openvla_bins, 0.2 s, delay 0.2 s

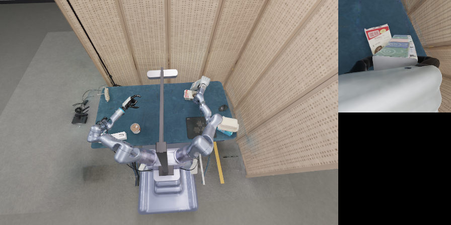R 289 -274 1312, -23 5 97, 42 -90 15, 66, tips 1 88 127, -9 141 145, -18 87 88, -34 86 78, -51 86 70. L -252 -87 1175, 98 -1 -19, 8 -87 49, 93, tips -8 76 134, 0 155 141, 15 85 91, 30 85 78, 46 87 67. Camera 1300, 0 -46 -89

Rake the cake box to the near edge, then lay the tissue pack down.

126 143 122 131 126 139 53 128 128 128 128 128 128 128 128 128 128 128 128 128 128 128 128 128 128 128 128 128 254 128 128 128 128 128 128 128 128 128 128 128 128 128 128 128
